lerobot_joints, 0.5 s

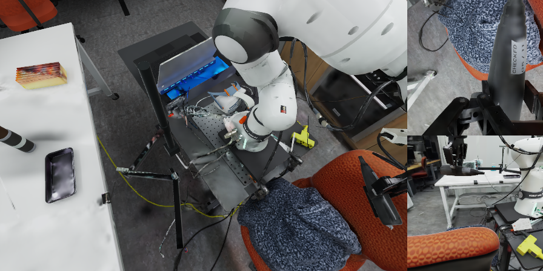R joints 50 -36 -34 -146 -35 112 67, -32 398 298, 19 9 -98, -84 53 -12, 44. Camera 425 199 847, -26 -37 -89, -82 57 0
{"j1.pos": 49.8, "j2.pos": -36.0, "j3.pos": -34.2, "j4.pos": -145.5, "j5.pos": -35.0, "j6.pos": 111.8, "j7.pos": 66.7, "grip.pos": 50}

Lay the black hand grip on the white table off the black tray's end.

{"j1.pos": 41.7, "j2.pos": -46.5, "j3.pos": -43.1, "j4.pos": -143.5, "j5.pos": -39.9, "j6.pos": 105.8, "j7.pos": 49.1, "grip.pos": 5}
